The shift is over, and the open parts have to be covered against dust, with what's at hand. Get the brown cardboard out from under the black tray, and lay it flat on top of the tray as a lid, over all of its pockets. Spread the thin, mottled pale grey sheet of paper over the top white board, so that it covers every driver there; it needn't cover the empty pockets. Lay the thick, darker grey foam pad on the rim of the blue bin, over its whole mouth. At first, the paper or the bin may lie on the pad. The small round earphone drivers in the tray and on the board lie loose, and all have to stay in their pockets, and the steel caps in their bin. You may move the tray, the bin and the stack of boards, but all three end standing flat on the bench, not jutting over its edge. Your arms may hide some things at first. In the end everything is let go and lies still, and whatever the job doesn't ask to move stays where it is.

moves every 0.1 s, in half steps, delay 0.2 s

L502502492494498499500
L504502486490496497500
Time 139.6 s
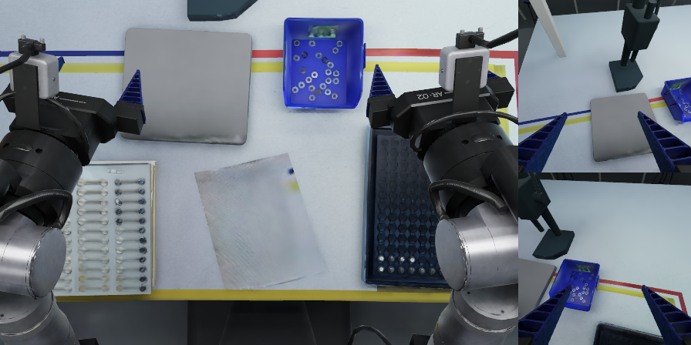C588 R550656292487559579599501516104e561650188 L446655291515558580598498483103e431651185

L511500474484492492500e472492523
L513504463475490492500e465490535
L516504458472490493500
L519504456471488490500
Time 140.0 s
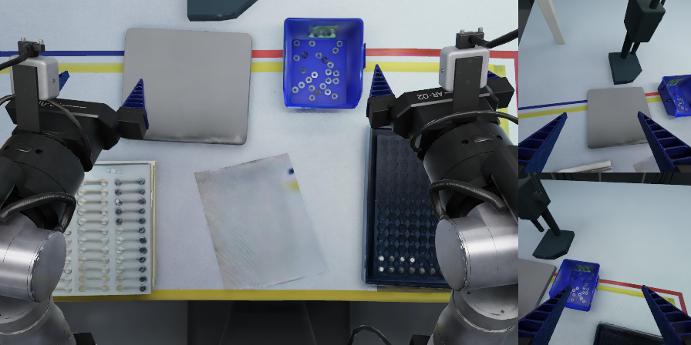C588 R550656292487559579599501516104e561650188 L447657285514568572599491489103e429650190

L522512452471488490491e416466543
L523518451471488490491e348436544
L516530442466490494482e366430541
L519534441467490492486
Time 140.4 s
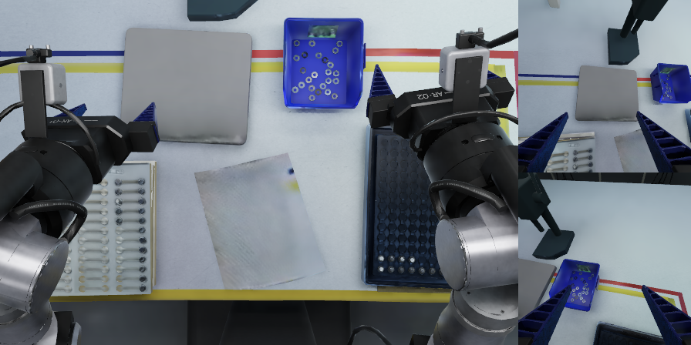C588 R550656292487559579599501516104e561650188 L452660275514581557598481503095e419645198

L521534445470486491482
L525532447472484493488e466464526
L527528455479478497489e473466530
L533526461485472498494
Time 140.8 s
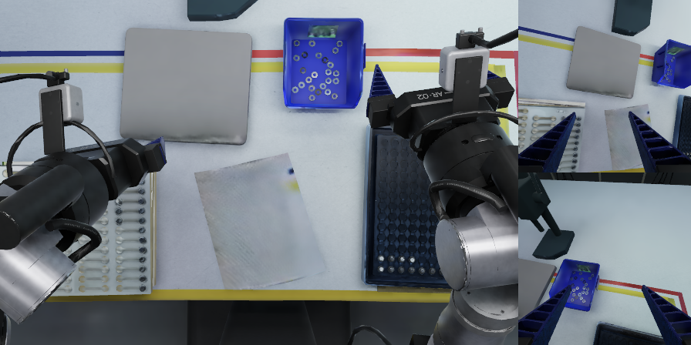C588 R550656292487559579599501516104e561650188 L457667262516591538595476518072e405636204

L539522463488472497494
L539520463489470498500e499472544
L536520463490470501494e501466552
L538522464490470501500
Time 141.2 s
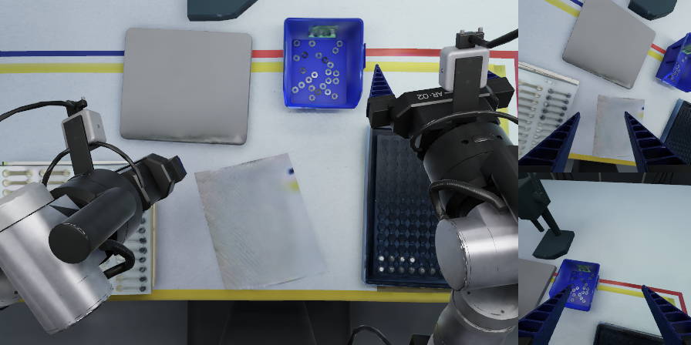C588 R550656292487559579599501516104e561650188 L464672254509595531587477543064e404632211

L538522464489468498494
L538522464489468498500
L538522464488468500495e531480546
L538522464488468500500e534482544
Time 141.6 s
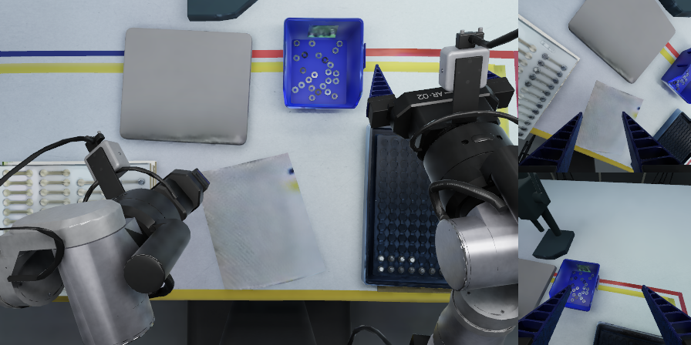C588 R550656292487559579599501516104e561650188 L472676247504597525573480565057e408628220

L537522466491470499494
L538524464491468499500
L538524464488466500494e542500523
L535522465488468500500e540500519
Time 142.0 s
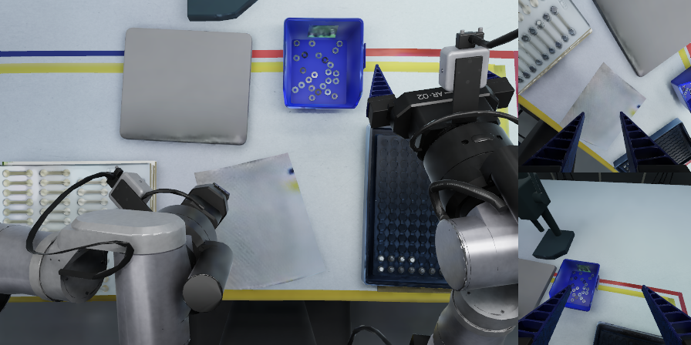C588 R550656292487559579599501516104e561650188 L480681239499598518554485583050e415627226

L536522468489468498495
L538524464489468498500
L536524463488466500495e538512502
L536524463488466500500e536506505
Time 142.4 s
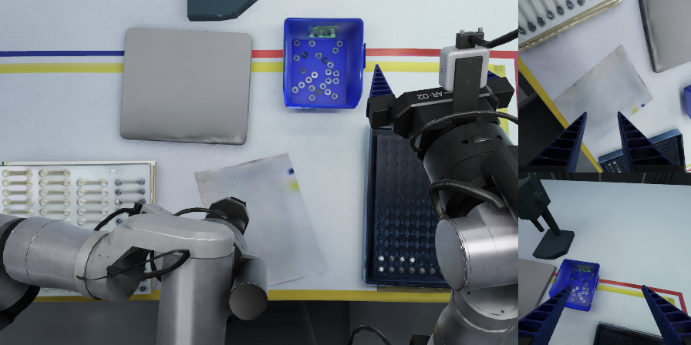C588 R550656292487559579599501516104e561650188 L488686232497600509531492595044e424629228

L538522467489466498494
L538524464489466498500
L535524465489468498494
L529520466489472498500e522498506
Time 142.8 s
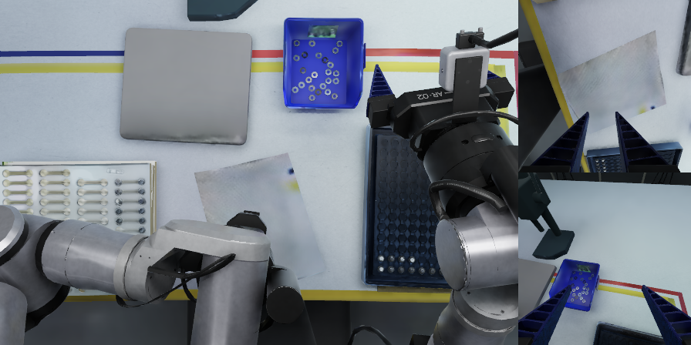C588 R550656292487559579599501516104e561650188 L496690224497600500506500600038e431632228

L522514476493480500500e514484520
L514512488496486502500
L515510486496486500500
L515510486496486500500e507490511
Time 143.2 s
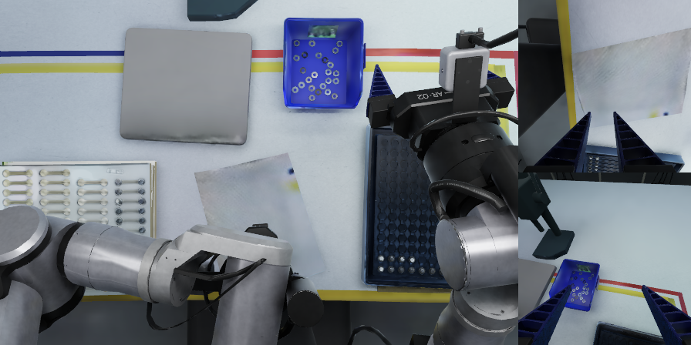C588 R550656292487559579599501516104e561650188 L501693219498600494489505599034e435632228

L512508488496488500500e506480522
L508506495498492499500
L504506498
L506506494498494499500e505480519
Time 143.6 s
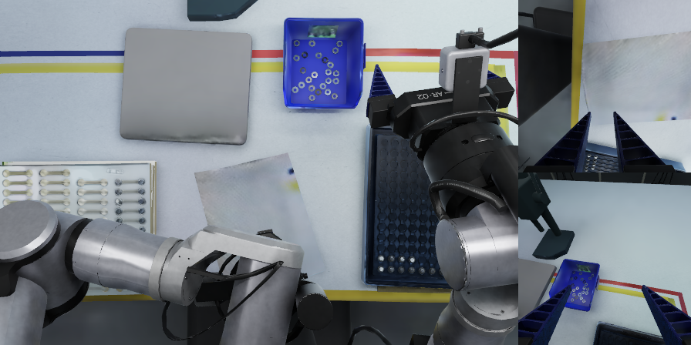C588 R550656292487559579599501516104e561650188 L503695216499600491481509598034e437630230

L509506493497492501500e508474526
L505504499499494502500
L505504496
L502502497
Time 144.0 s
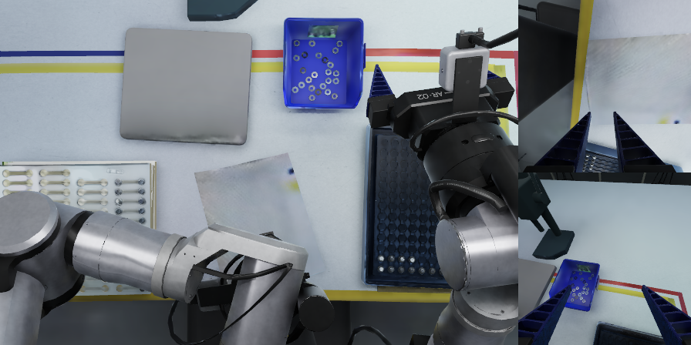C588 R550656292487559579599501516104e561650188 L505696215500599490476510597034e438628232

Le501488510
Le501488510
L500500504
hold
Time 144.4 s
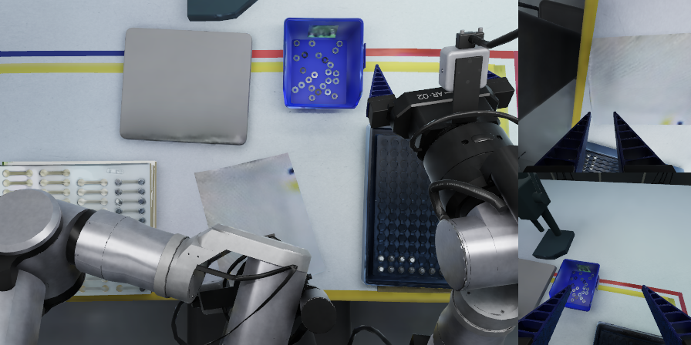C588 R550656292487559579599501516104e561650188 L505696214500599489476510597034e438627233

hold
hold
L500510493500498500500
L498520485
L497532475
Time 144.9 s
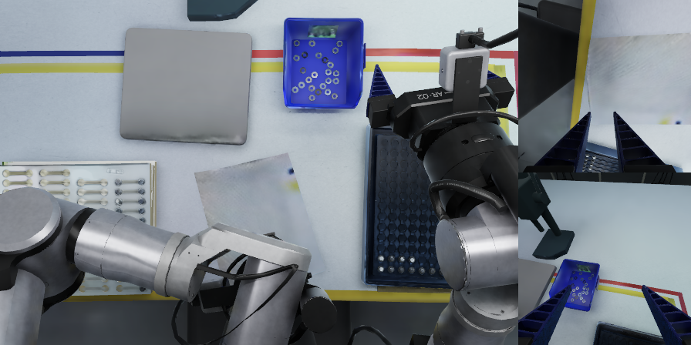C588 R550656292487559579599501516104e561650188 L505697214500599490476510596034e438627233

L498534473500498500500e503506495
L498532476e504504498
L498520487
L499516490
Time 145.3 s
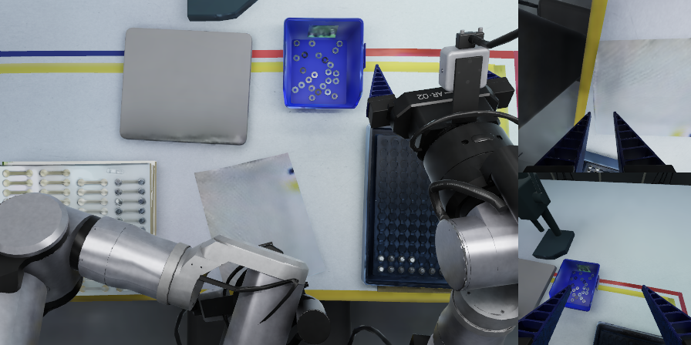C588 R550656292487559579599501516104e561650188 L505703210500599490474510596034e438629231

L501516491
L499516490
L501514491
L501512491
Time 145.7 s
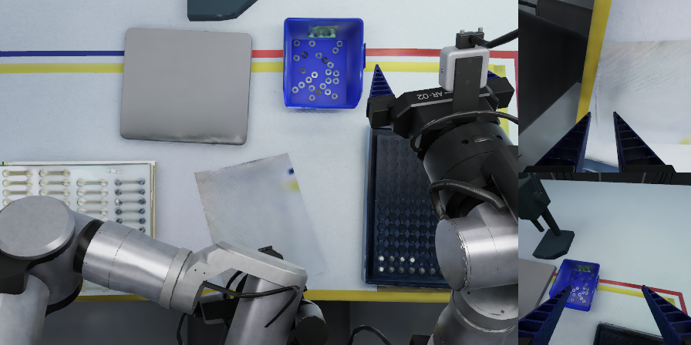C588 R550656292487559579599501516104e561650188 L504706208500600490475510596034e439630230

L501510494
L500510496
L500512496
L500510496
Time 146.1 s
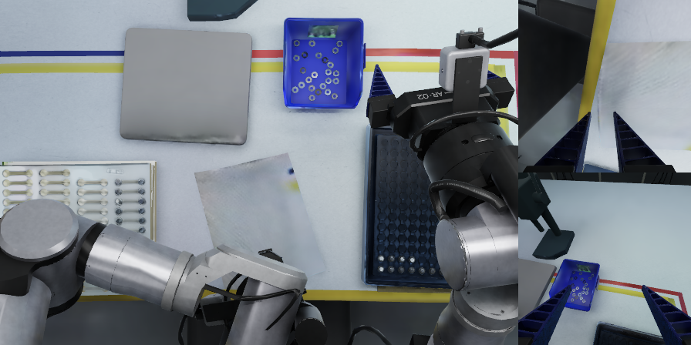C588 R550656292487559579599501516104e561650188 L505708207500599490474510596034e439631229

L500504496
hold
hold
hold
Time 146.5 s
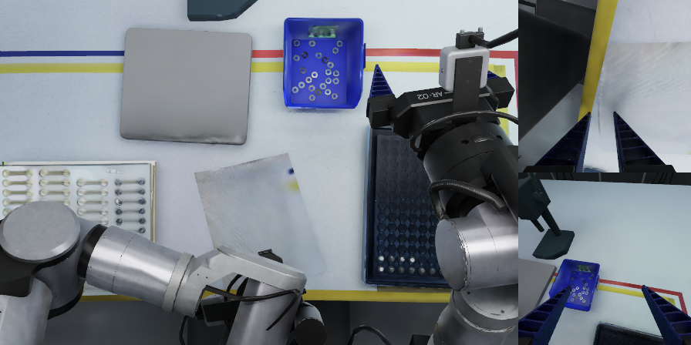C588 R550656292487559579599501516104e561650188 L504709206500599490474510596034e439632229

L501502498
L501504498
L500506500
L499506502
L500506500
L500506500
L500506500
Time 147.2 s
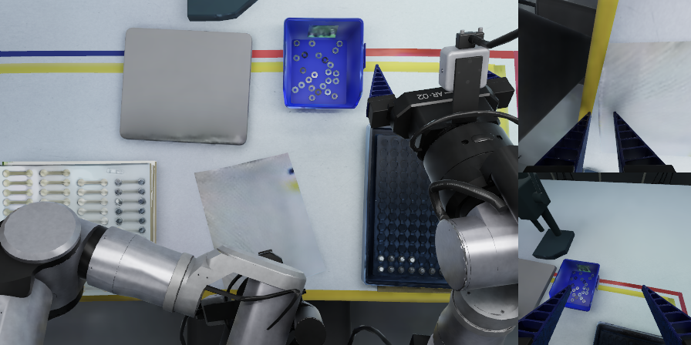C588 R550656292487559579599501516104e561650188 L505710206500599490474510596034e439632229

L500500500
hold
L500498500
L500496500
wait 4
L499500502500500500466
L499500502500500500466
L499500502500500500480
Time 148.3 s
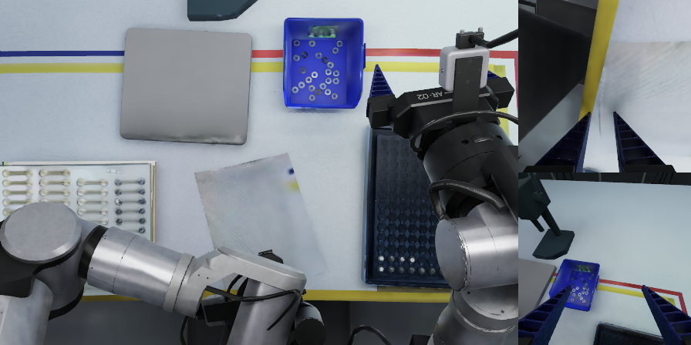C588 R550656292487559579599501516104e561650188 L505710206500599490474510596020e439632229

L500500500500500500492
L500500500500500500492
L500500500500500500492
hold
L500502500
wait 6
L499492502
L498482503
Re540494499 L497458512
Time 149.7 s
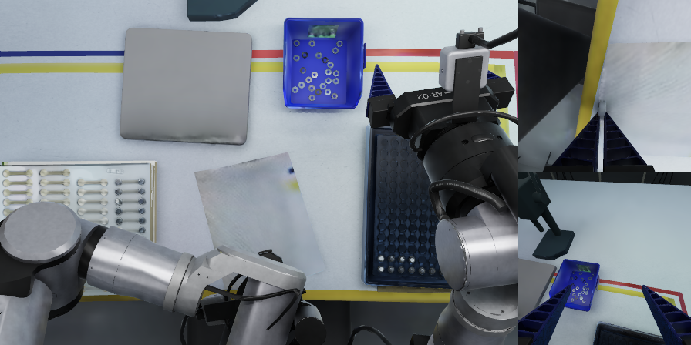C588 R550656292487559579599501516104e563650188 L504710206500599490474510596008e439631229

Re552490499 L496440519
L496432526
L495432527
Re547488500 L495440527
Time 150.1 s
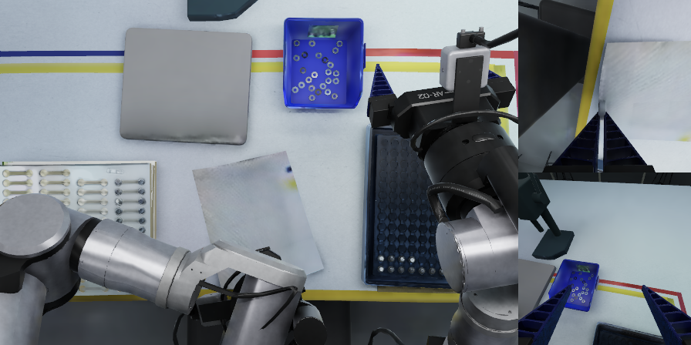C588 R550656292487559579599500516104e568649188 L503700209500599489474510596008e438628232

Re558484500 L496440530
L492436533e493448535
L493434535e494438538
L497458524
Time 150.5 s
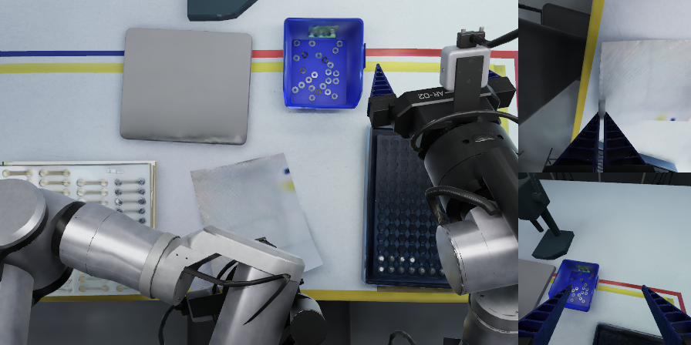C588 R550656292487559579599500516104e572648188 L502687215500599489474511596008e436621237

Re534488502 L497460524
Re534488502 L491446530
L491436542e488434528
L496460526e491442523
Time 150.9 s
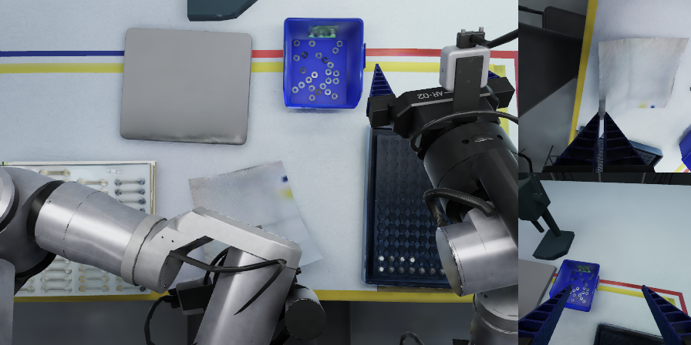C588 R550656292487559579599500516104e575647188 L500677221500599489474510596008e435612242

L494466534
L488458539
L488446556
L494466534e488452509
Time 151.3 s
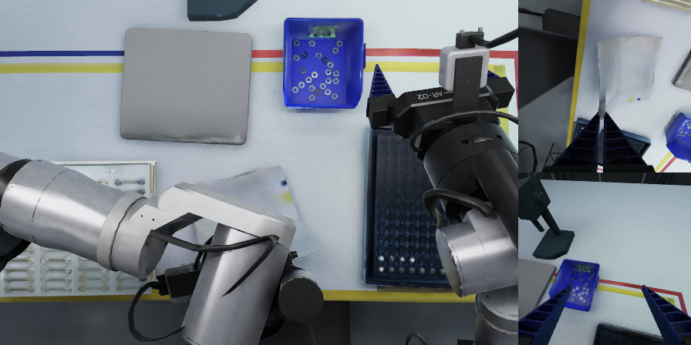C588 R550656292487559579599500516104e576646188 L498669227500599489475510596008e432602245

L491470534e486450508
Re513494501 L485462545
Re513494501 L487452557
L493468535
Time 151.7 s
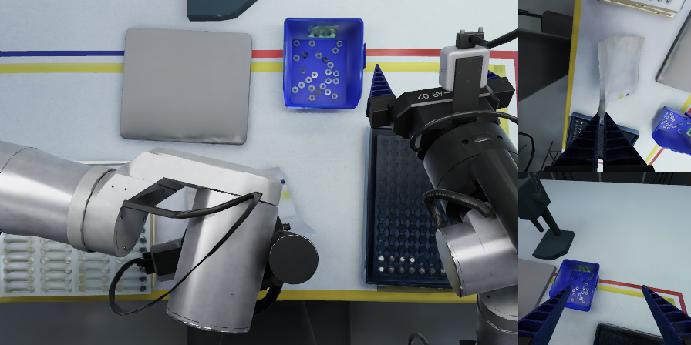C588 R550656292487559579599501516104e577646188 L496661236500599489475510596008e429594247

L488468535503502499492e487460502
L480460542e481450500
L478450557504504500492
L488470532
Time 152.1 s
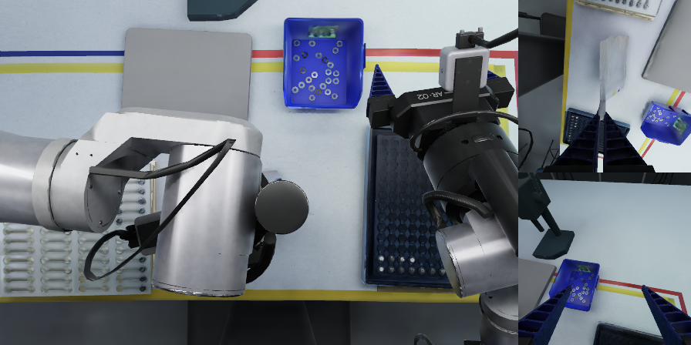C588 R550656292487559579599500516104e578646188 L493653244500600490476510597008e426587247

L483470529504506500492
L471460534505514499492e475458492
L464450544508514498492e469448489
L478470529504508500492
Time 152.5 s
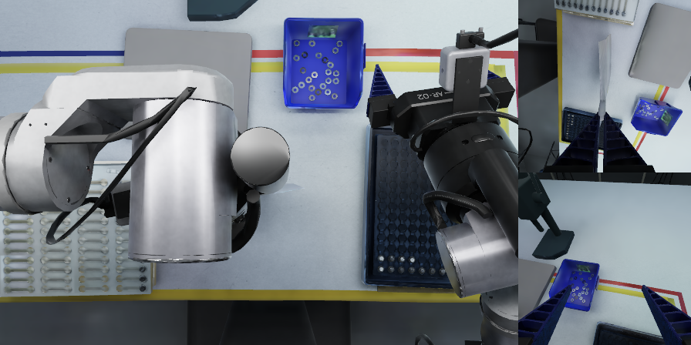C588 R550656292487559579599500516104e578646188 L489646251500600493484507598008e423581246

L475474527504508500492
L463466534507514500492
L457458544507514500492e469462482
R498500499496500500500 L455472543504508500492e471466483
